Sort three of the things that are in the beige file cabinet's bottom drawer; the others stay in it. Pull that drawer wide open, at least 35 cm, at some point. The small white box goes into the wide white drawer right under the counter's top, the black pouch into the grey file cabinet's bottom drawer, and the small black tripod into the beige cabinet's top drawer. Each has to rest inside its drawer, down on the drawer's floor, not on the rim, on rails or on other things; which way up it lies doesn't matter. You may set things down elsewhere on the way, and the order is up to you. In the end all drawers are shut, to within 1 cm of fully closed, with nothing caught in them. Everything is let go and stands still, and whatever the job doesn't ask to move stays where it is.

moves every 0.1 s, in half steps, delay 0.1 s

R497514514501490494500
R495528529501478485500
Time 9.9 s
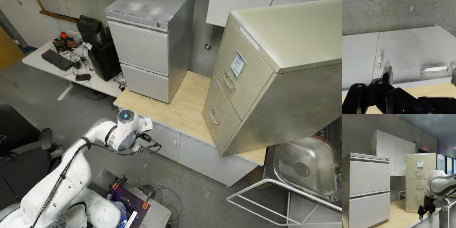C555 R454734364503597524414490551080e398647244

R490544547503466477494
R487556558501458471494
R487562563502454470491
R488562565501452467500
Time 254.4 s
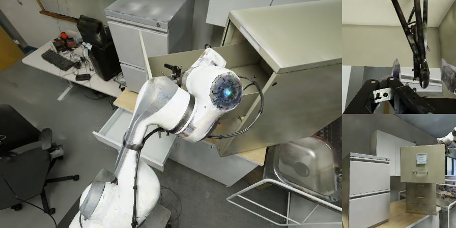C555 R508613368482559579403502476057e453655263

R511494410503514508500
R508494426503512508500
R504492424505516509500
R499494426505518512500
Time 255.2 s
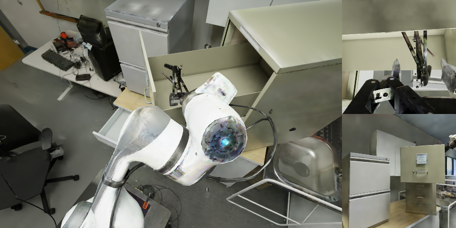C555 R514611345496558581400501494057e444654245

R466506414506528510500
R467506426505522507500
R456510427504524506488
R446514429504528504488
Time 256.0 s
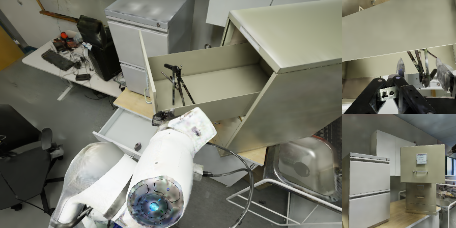C555 R506612324516558580402498520044e425657224

R411522463504534502493
R398526476504538500492
R393528492504540497492
R401532502504538497494
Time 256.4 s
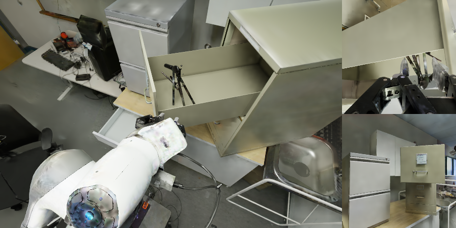C555 R496614320528557577406498535031e413660217

R404536518504540497492
R411538527505540498492
R418536531506540496492
R424538541506540496492e393524505
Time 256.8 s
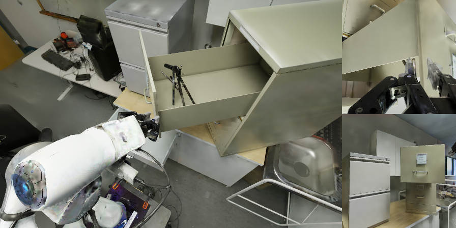C555 R483617325541557571414499551020e400663215

R429540545507542495492
R434540548505542494492
R446542556505542494491
R456542563506542492492
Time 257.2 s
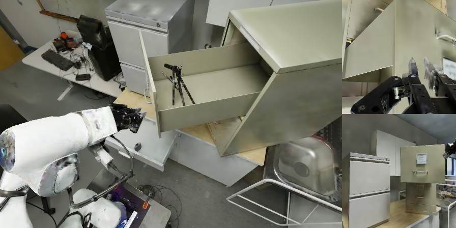C555 R473622334554555564424499565011e388664217

R466542566508540493493
R477532551507532495500
R495526547505528494500
R507518539505524494500
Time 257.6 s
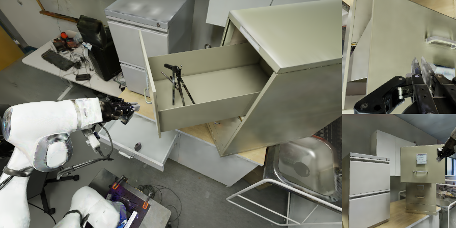C555 R468628344565553555435500576004e379664223

R513516537507522495490
R511512532506518496496
R514506522504514497497
R516500512504510497500
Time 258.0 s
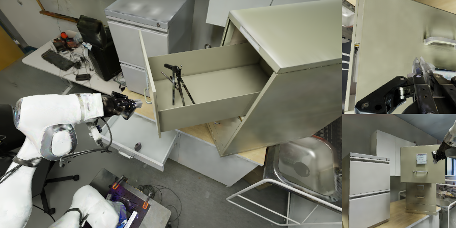C555 R470631349570551550441500581000e376662228

R519496507504508497500
R517494506504506497500
R518492504504506497500
R518492504504506497500
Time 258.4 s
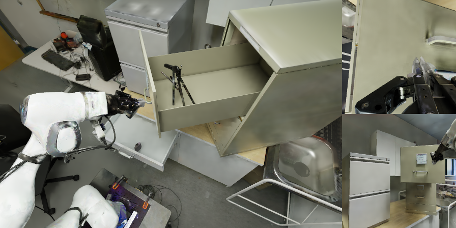C555 R472632351571551549442501582000e376661230

R519492503504504497500
R513490502504504497500
R506490501504504497500
R502490501
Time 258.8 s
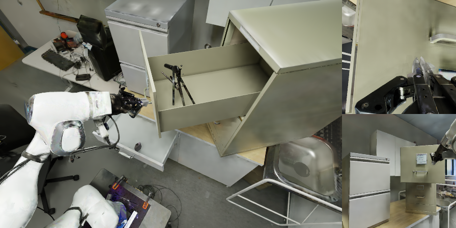C555 R475632352571551549443500582000e377660231

R498490499
R498490499
R499490497
R499492497
R496494498
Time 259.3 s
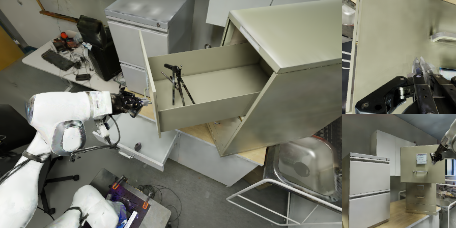C555 R475632352571550549443500582000e377660231

R496496498
R495496497
R496498498
hold
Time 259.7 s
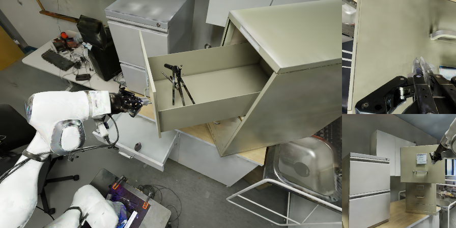C555 R475631352572549549444500583000e376660232

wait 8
R509502500
R517502502
R525502503
R532502507
R537502511
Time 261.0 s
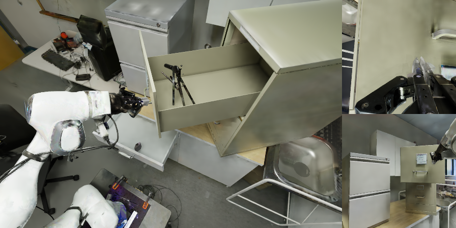C555 R476631351573549548445500583000e376660232

R539500515
R545496518
R552496521
R574496525
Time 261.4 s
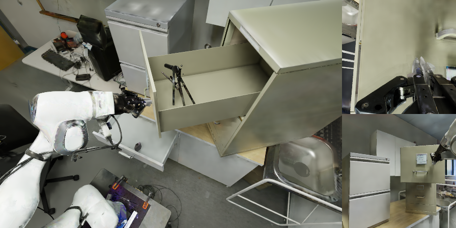C555 R478632351573549548445499584000e377659232

R596496532
R620496537
R638496541
R624496539
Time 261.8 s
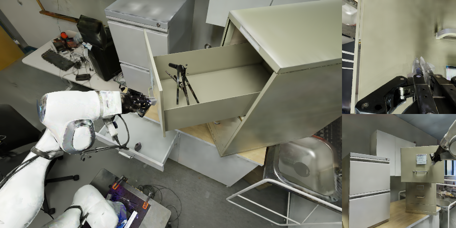C555 R484632353572549549445498584000e379657234

R628496539
R628496539
R614496536
R620496537
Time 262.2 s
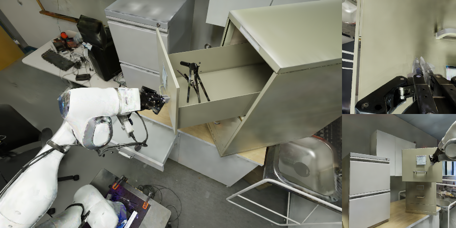C555 R497632356572550549445497584000e385652239

R628496539
R617496538
R624496539
R630496539
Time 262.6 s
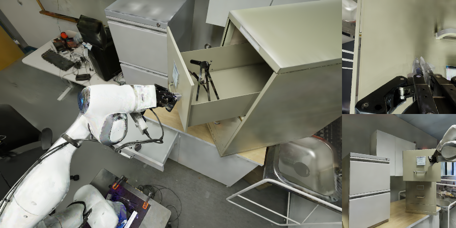C555 R508632358572550548445498584000e391649245

R617496538
R624496539
R627496540
R616496537
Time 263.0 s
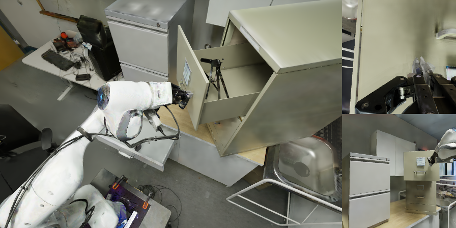C555 R520632361572550548446499584000e398646251

R621496539
R625498539
R614498536
R621498539
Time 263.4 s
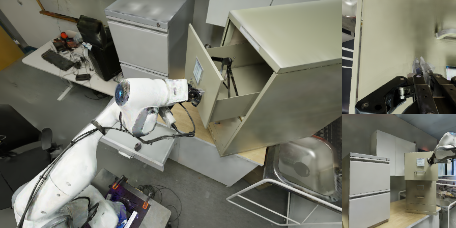C555 R532632364572550548446498584000e405644257

R625498539
R616498537
R621498539
R627498540
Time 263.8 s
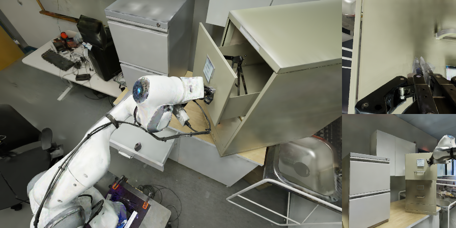C555 R543632367572550548445498584000e413643264

R616498537
R619498539498498495500
R621498539498498495500
R615498539496498494500
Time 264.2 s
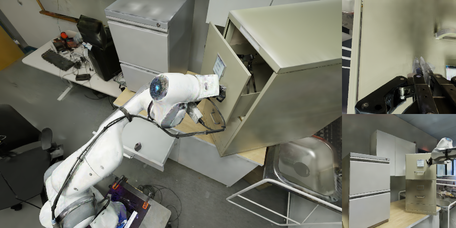C555 R555632369571551549445497583000e421644272

R608498535496498494500
R593498533496498494500
R581500531496498496500
R571500528496498496500
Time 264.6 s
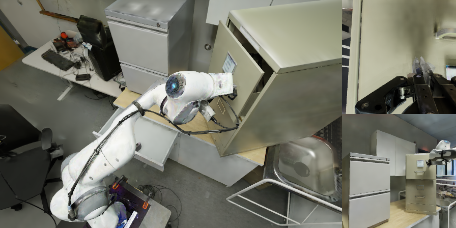C555 R565632372571550549445497583000e429646279

R565500526496498496500
R561500526496498494500
R557500524496498494500
R553500524496498494500
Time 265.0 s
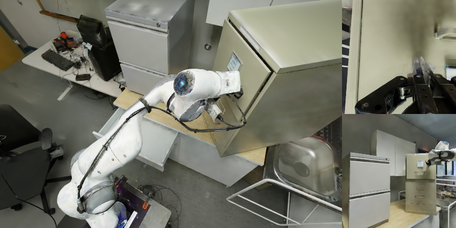C555 R571632373571550548445497584000e433648283

R551500523496498494500
R549500522498496495500
R548500521498496495500
R543500521498496495500
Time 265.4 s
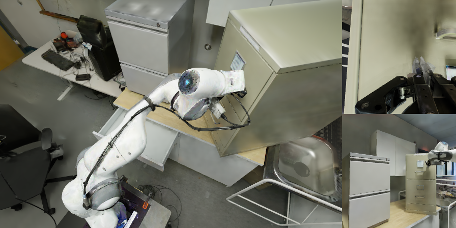C555 R574632374572550548445497584000e436649286

R539500519496498494500
R539500519497498492500
R539500519497498492500
R539500519498498490500
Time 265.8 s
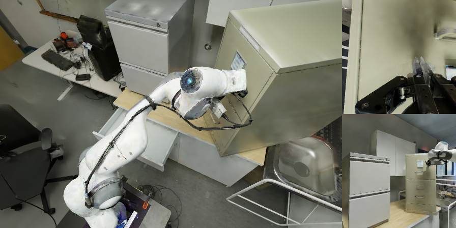C555 R574631374570552548445497583000e437650287

R539500519498498490500
R539500519498498490500
R539500519498498490500
R539500519498498490500
R539500519498498490500
R539500519498498490500
R539500519498498490500
R539500519498498490500
R539500519498498490500
R500500500500500500500
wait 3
R478486487
R452474474
R444470473
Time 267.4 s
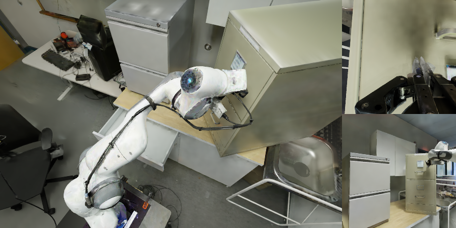C555 R574631373571552548445497584000e437650286

R420498490491496500500
R406530505484494501500
R396558520479494501500
R412556521484494501500
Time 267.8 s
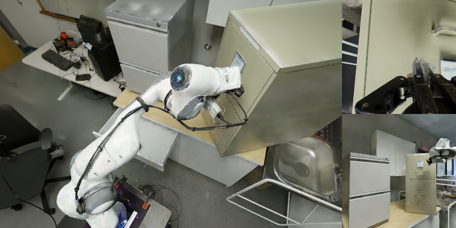C555 R567627370572552546446502584000e432647282

R411560523484492501500
R412562521483492498500
R406568523482490496500
R415558523487490496500
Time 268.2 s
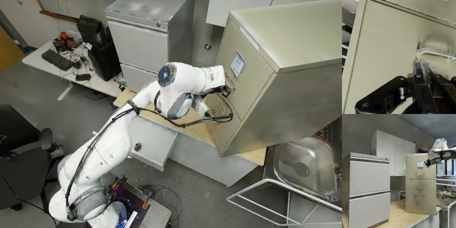C555 R558635373572556542445510583000e426645278

R412558524487490496500
R410560520485490495500
R404566522484490492500
R417556519487490494500
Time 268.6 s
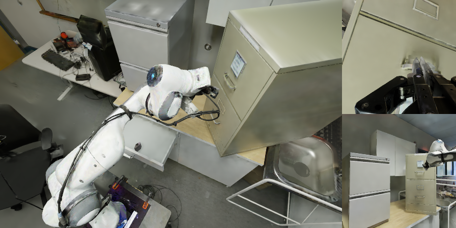C555 R548643376572558539443518580000e420644273

R415558518487488494500
R414560516487488494500
R409566518486488493500
R419556516488490492500
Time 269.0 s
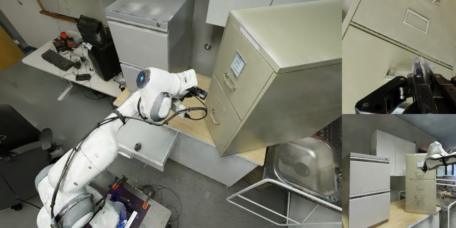C555 R539650378572559537440525576000e416643269

R416556517488488492500e469500454
R415558514488488492500e472502453
R408566515486486493500
R421556510489488495500
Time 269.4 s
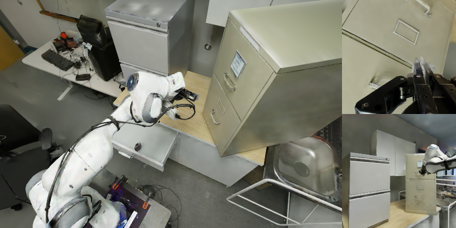C555 R529658380573559535439533572000e412643265

R421558510489488495500
R418558509488486492500
R412564512487484491500
R421554510490486493500
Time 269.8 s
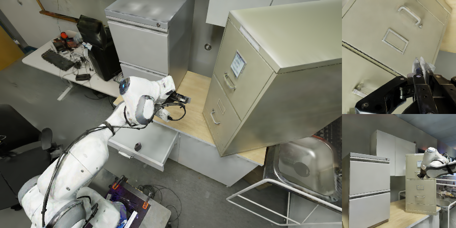C555 R521667382573560534436539566000e410643261

R420556509490486493500
R418556509488486492500
R411564510487484489500
R422554509490486493500
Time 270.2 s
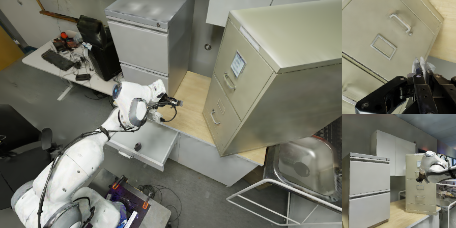C555 R511675383573560534434546560000e407643259

R421556506490486493500
R420556505490486493500
R412562506489484490500
R424552505491486491500
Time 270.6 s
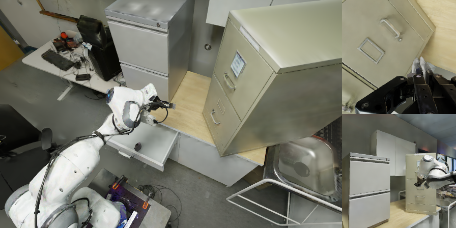C555 R502683384573560533433551554000e404644256

R422554504491486491500
R421556501491484491500
R414562502489482490500
R426552501492484494500
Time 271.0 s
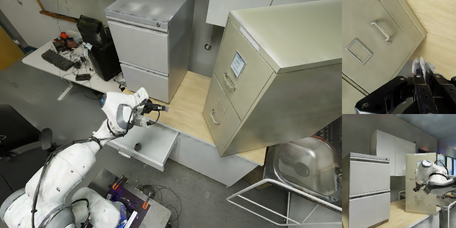C555 R493691385573559534432557547000e401644254

R424554500492484494500
R422556500491484491500
R416562499489482490500
R427552500493486492500e492506476
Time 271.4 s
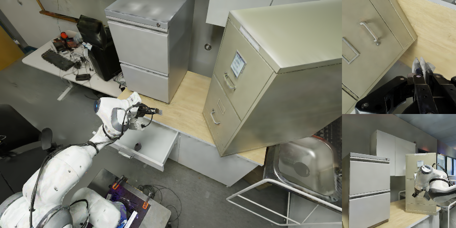C555 R484700386572559535431561539000e400645252

R425554499493484492500e492506476
R424554496491484491500
R418562495489482490500
R429550494493486492500
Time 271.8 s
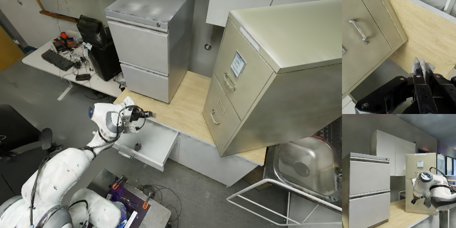C555 R475708386572559537431565531000e399645251

R428552493493484492500
R427554491491484491500
R419560492491482491500
R430550492493484492500
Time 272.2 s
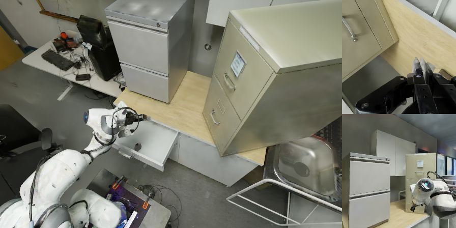C555 R466717386572558538432569523000e398646250

R428552492493484492500
R427554491493482492500
R419560489491480491500
R431550491493482492500
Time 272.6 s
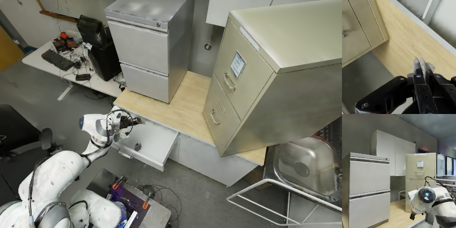C555 R457725385571558540433572515000e397646250

R429552490493482492500
R427554489493482492500
R421562488493480492500
R432554489494482495500
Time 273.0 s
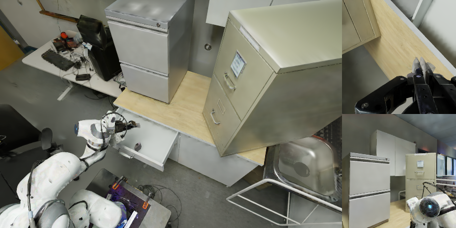C555 R448733384570557543435575507000e396646250

R432556489494482495500
R427560489492480494500
R420568490490478493500e510496512
R431560491492480494500e512496512
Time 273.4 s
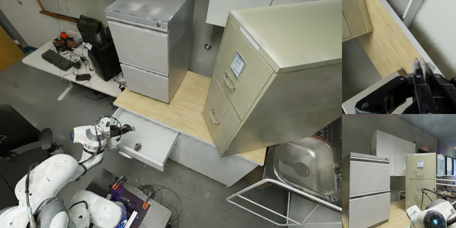C555 R439740382569556546437578499000e396646250

R430562488492480494500
R429562485492480494500
R421568483490480493500
R434558485492482494500
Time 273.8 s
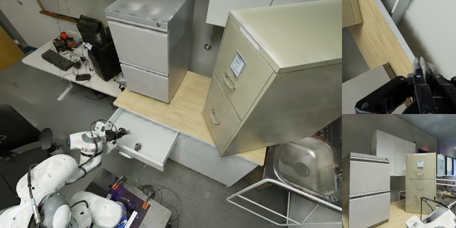C555 R430749380566557550440579489000e397646252

R435558483492482494500
R434560481493480492500
R427566477491478491500
R436556480493482492500
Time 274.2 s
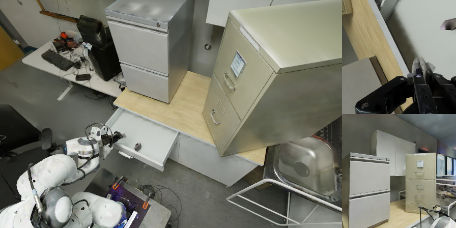C555 R421757378562557553443580481000e397645255

R437558478493482492500
R435558477493480492500
R428566474493478492500
R438556476495482493500
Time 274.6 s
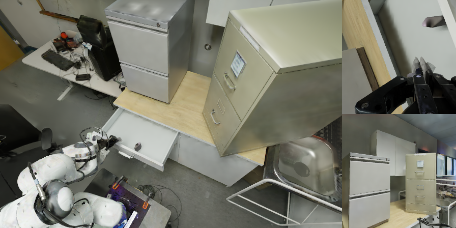C555 R412765375559558557448581472000e397645259

R436558475494480495500
R435562474492478494500
R429568472492474494500
R441558475494478495500
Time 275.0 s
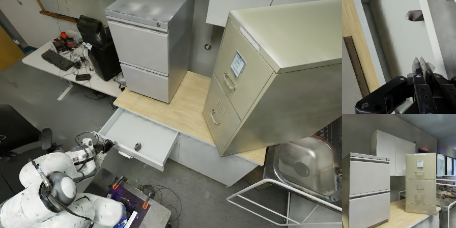C555 R403773372554558560453581465000e397644265

R441564475494478495500
R440568477494474495500
R433578478492472494500
R443568481493476496500
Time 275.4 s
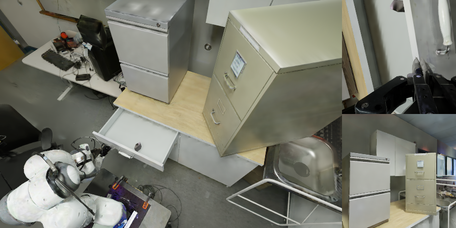C555 R396781369548559565460581457000e398644273

R448578492492476498500
R451584505494474499500
R452594512494472499500
R458586508493478501500
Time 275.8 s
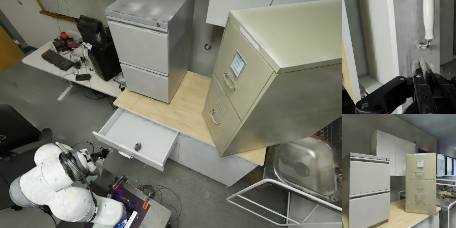C555 R390790368541559569468580450000e400646286

R469586514492484503500e510544621
R478576518495488502500e504544605
R483566521497490501500
R483552516497490501500
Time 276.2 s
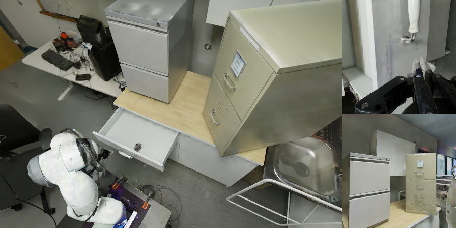C555 R388801370535562571472579445000e403651301

R487544513499494502500
R489536513
R491530513
R490528511
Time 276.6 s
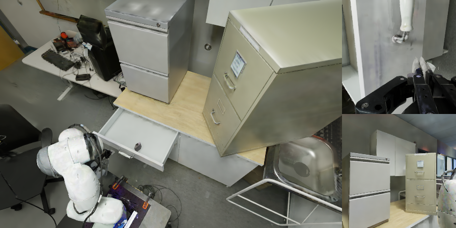C555 R388807372533562571473578444000e404655309

R490526511
R490524511
R490524511
R489518508
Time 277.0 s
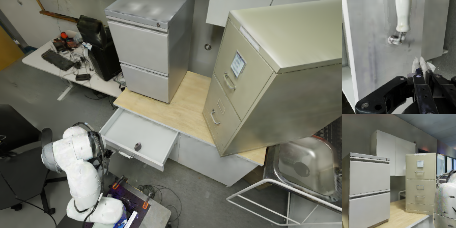C555 R388810374533562571473578444000e404657313

R489514504
R488508501
R487506500
R487504500
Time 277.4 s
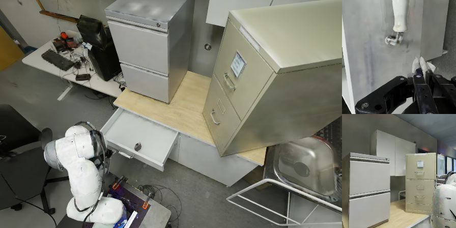C555 R389811375533563570473578443000e405658315

R488502501
R489504499
R494502499
hold
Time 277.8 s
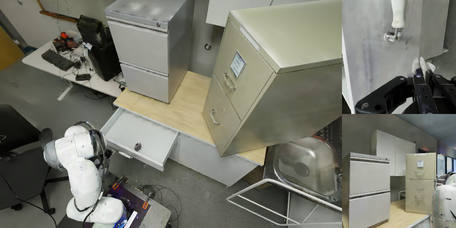C555 R387811375532562571473578444000e404659315

hold
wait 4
R504500506
R506500514
R510500521
